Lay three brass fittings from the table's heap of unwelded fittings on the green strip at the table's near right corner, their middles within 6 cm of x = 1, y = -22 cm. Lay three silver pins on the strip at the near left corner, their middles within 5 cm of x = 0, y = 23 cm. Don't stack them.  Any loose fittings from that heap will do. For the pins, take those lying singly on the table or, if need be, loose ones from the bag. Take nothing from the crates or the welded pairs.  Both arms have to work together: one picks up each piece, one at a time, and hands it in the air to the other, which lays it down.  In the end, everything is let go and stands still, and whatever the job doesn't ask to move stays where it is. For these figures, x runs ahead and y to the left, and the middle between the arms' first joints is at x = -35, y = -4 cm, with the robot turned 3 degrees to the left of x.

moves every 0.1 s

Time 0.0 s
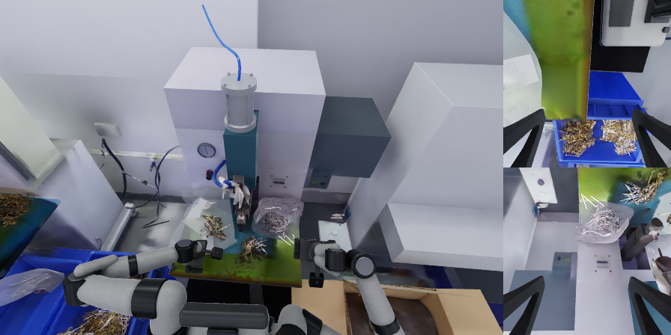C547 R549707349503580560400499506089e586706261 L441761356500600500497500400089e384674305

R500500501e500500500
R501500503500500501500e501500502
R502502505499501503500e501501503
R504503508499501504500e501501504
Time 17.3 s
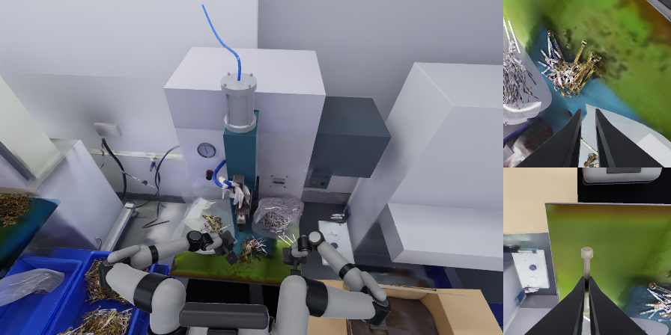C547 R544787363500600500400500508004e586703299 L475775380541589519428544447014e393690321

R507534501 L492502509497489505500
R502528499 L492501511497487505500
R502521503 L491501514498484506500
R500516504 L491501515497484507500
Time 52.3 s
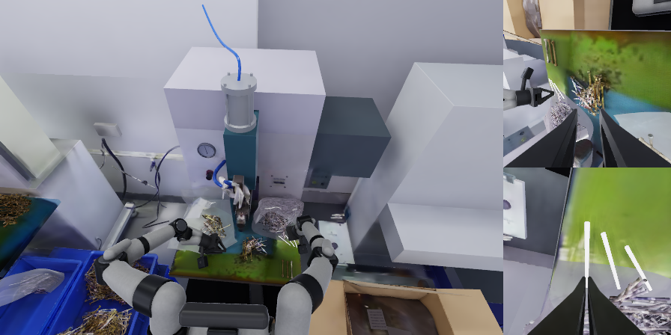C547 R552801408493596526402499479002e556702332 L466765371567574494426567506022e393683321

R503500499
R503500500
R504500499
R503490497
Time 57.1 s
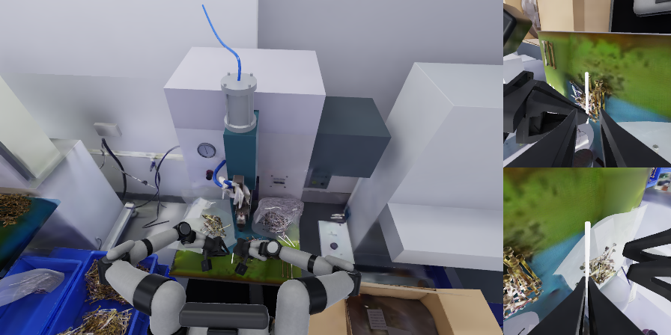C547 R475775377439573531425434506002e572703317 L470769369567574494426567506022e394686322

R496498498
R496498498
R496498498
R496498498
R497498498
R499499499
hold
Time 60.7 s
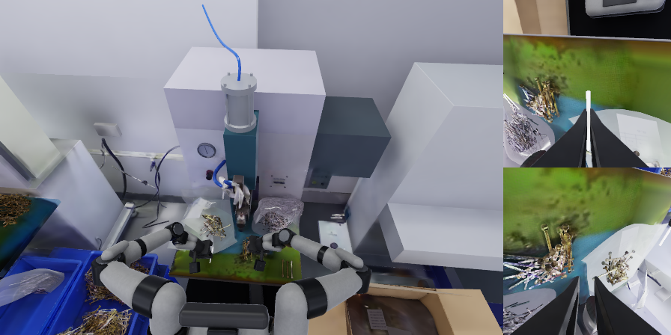C547 R493773377449583521414449493016e575691316 L451778369544590497410544507003e392682319

R527500514502490487500 L465502500501500516500
R525499515503492489500 L469502500501500513500
R525498516503492489500 L467501501501500513500
R528501514502490488500 L463503501501500516500
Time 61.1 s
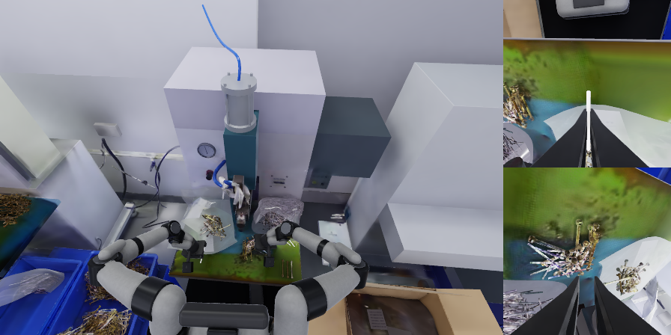C547 R502774379459590515409462482016e573689319 L440779370527596498404527509003e392678318

R524499515503492490500 L467502501501500514500
R522497514503492490500 L469506501501500513500
R524499513502490489500 L466513500501500514500
R525498515502492490500e495501506 L468514499500500513500
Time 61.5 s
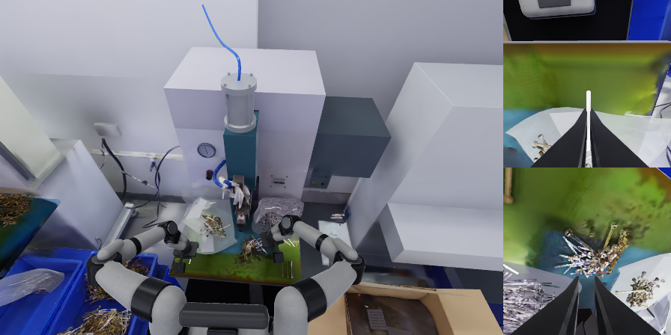C547 R514776383473596511408478468016e570687322 L424782371506600500401506509003e392678318

R524497515502493490500 L482522500500500507500
R524500512502492489500 L492532500500500503500
R525504508501491489500 L497536497
R529502512501490488500 L500529497
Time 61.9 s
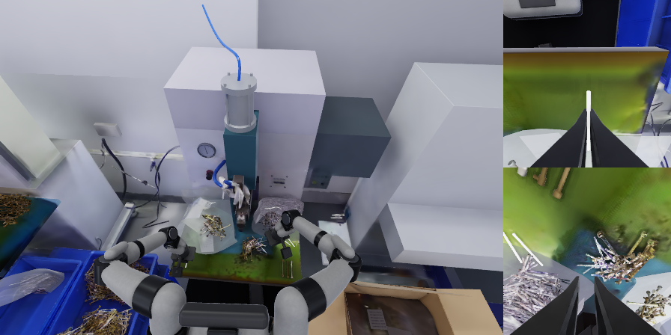C547 R523777386485598510410491457016e568688324 L419794370500600500400500509003e393683320

R534501516501489485500 L501522502
R522498512501493490500 L502512502
R520497511502492491500 L502510500
R531500512501489487500 L502510501
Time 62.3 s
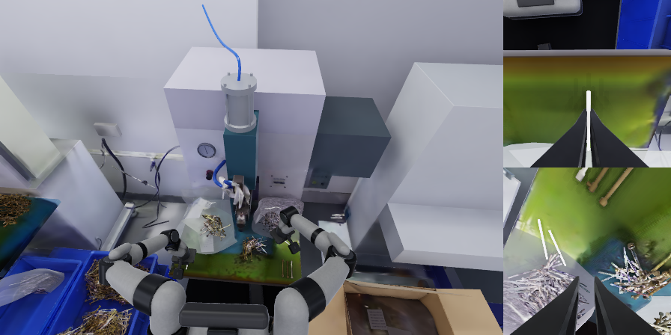C547 R534779390499600510417505445016e565688327 L419799371500600500400500509003e394687321

R525500510501493489500 L502508501
R523501510501495491500 L503503500501500500514
R528504513501492490500 L502500502501500500514
R524503511501495492500 L501500501500500501509
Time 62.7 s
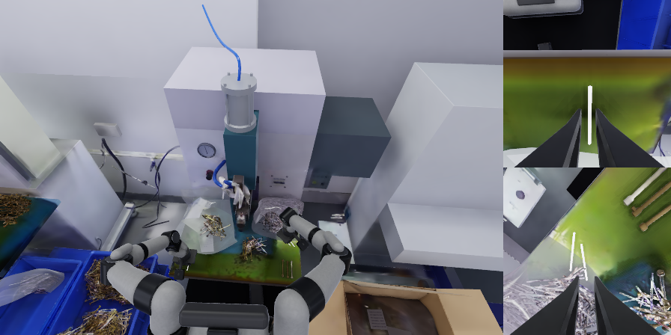C547 R544781393511599509424515437016e562688329 L420801371501600500400500509015e394688322

R517506511502499497500e488492506 L500492500
R516512513e485494508 L500485500
R514506510 L501487501
R507503509 L496484501
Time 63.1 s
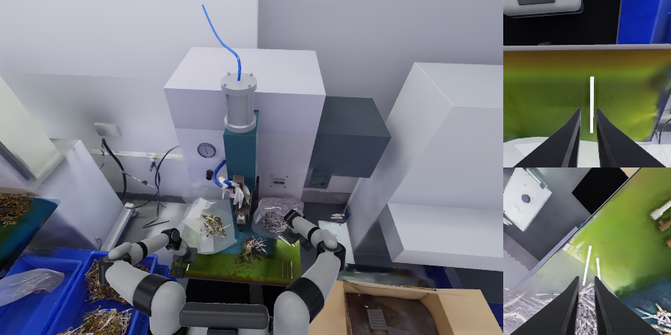C547 R550786395512599510424516437016e559687331 L420797371500600500400500509015e394686321

R503505507 L498481498
R504506506e487498506 L498481501
R504510503e486498506 L497485501
R502507505 L498488498
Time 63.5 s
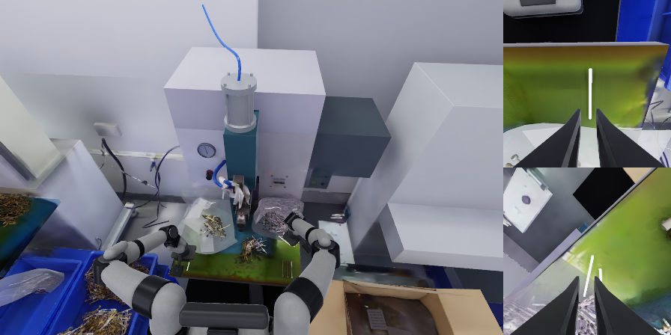C547 R552791395513599510424516437016e555688332 L420791371500600500400500509015e393682320

R498502509 L499490498
R500502505 L499493499
R502504504e488498504 L499497499
R502504504e486497505 L499499498
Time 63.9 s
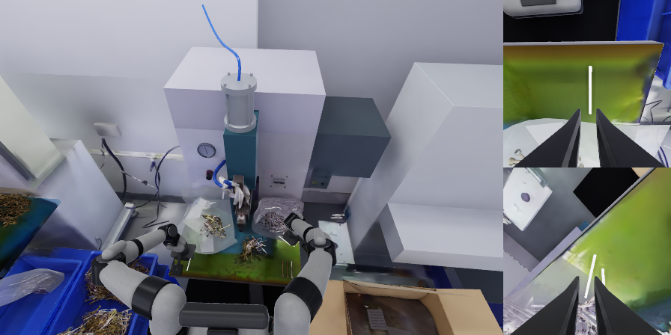C547 R552794395513599510424516437016e553689333 L420789371500600501400500509015e393680319

R500501504 L499499498
R498497509 L499499498
R501500506 L499499498
R502502505e489500503
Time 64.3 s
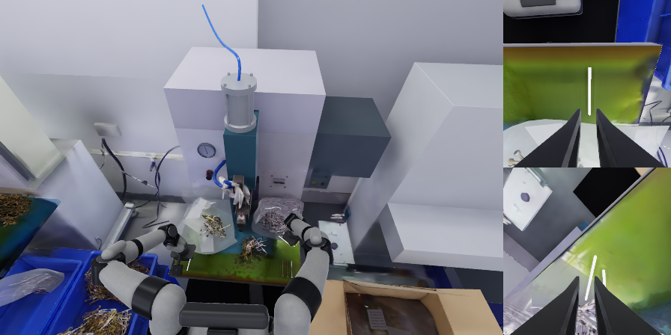C547 R552795397513599511424517437016e550689334 L420789371500600500400500509015e393680319

R501501503e490499503
R499497504
R498494507
R499495506
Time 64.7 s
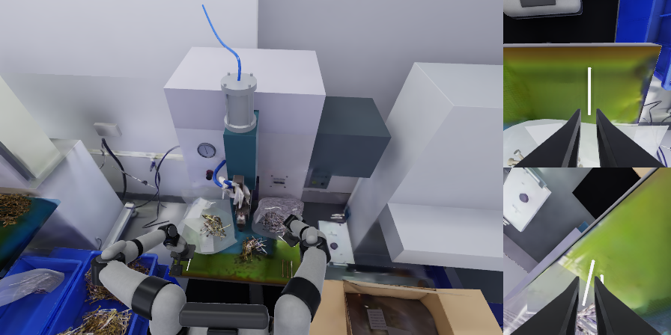C547 R552796396513599510425516436016e548689335 L420788371500600500400500509015e393680319

R501495505
R501495505
R501496504
R500498502
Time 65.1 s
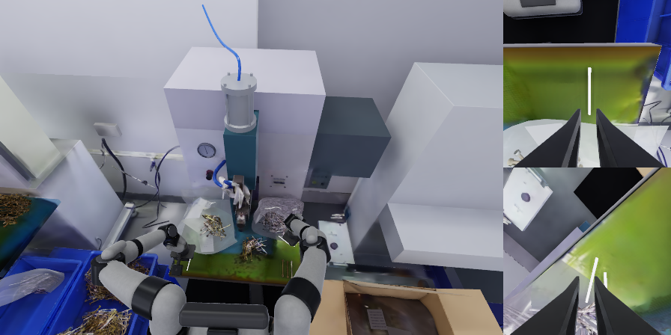C547 R552795397513599511425517437016e548689335 L420788371500600500400500509015e393680319

hold
hold
R499501501501501503500
R499502500502502507500
R500505497503505511500
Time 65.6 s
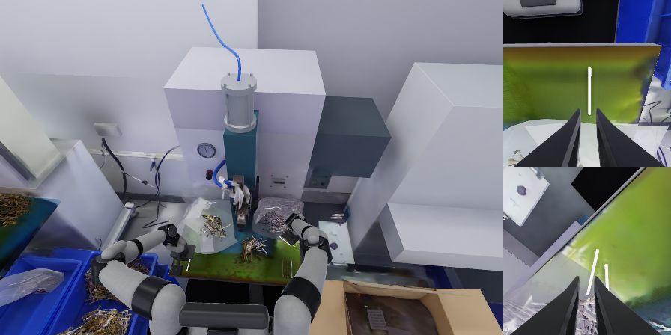C547 R551794399507599515422514439016e550688334 L420788371500600500400500509015e393680319

R501507494503507513500
R501509493503506514500
R500511492503506514500
R500512493502504510500
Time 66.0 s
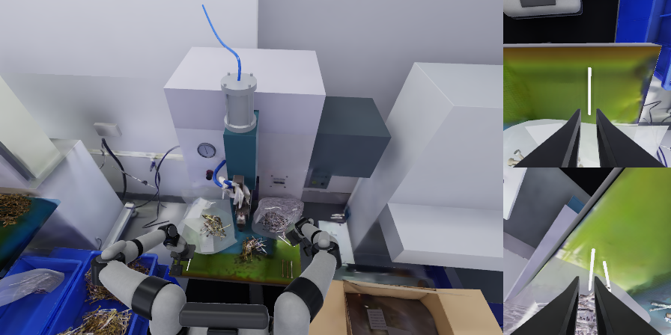C547 R551796399490597522416504446016e556689331 L420788371500600500400500509015e393680319

R499513494500502505500
R497512495499501503500
R498508497
R499507497
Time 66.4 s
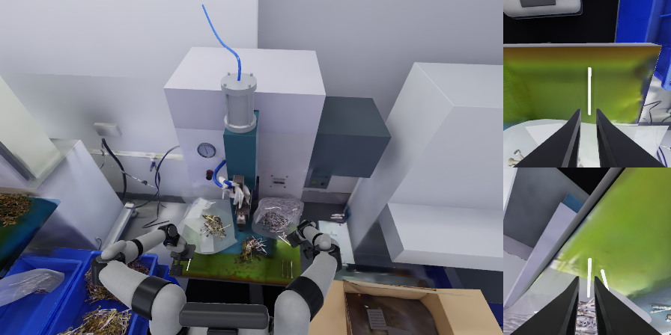C547 R551798398487597522415500448016e557691331 L420788371500600500400500509015e393680319

R499508498
R498508497
R498508496
R499506497
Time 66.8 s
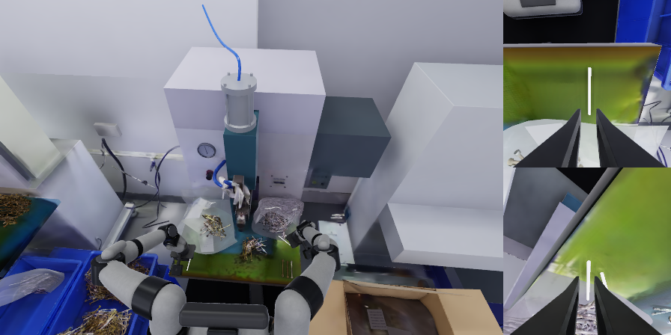C547 R550800398486596522414500448016e556693331 L420788371500600500400500509015e393680319

R500506498e503506498
R500506497e503506498
R502508492
R503508490
